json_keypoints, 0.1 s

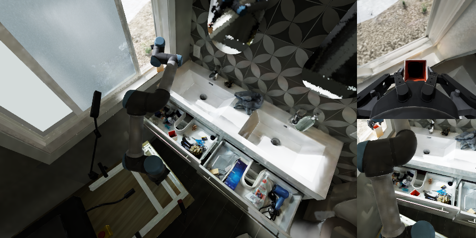R 643 568 201, 19 36 -91, 89 -46 0, 62. Camera -106 -306 1109, 40 35 -85, 65 -76 -1
{"arm": {"points": [620.6, 524.9, 310.5, 606.6, 587.0, 200.9, 679.2, 549.7, 200.9]}}

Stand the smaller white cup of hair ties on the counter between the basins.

{"arm": {"points": [619.7, 521.6, 329.3, 605.7, 583.7, 219.7, 678.4, 546.3, 219.7]}}
